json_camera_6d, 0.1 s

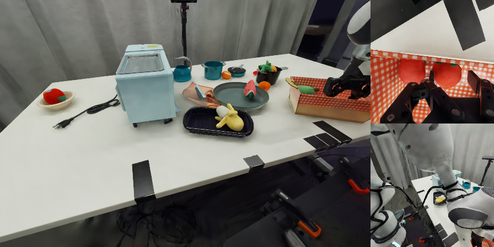R 573 -73 568, 3 78 63, -98 -10 17, 61. Camera 375, -3 -78 -62
{"arm": {"position": [0.573, -0.073, 0.568], "rotation": [-0.198, 0.619, -0.760, -0.980, -0.102, 0.172], "gripper": 0.061}}

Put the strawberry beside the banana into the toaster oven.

{"arm": {"position": [0.576, -0.061, 0.580], "rotation": [-0.179, 0.617, -0.766, -0.983, -0.088, 0.159], "gripper": 0.062}}
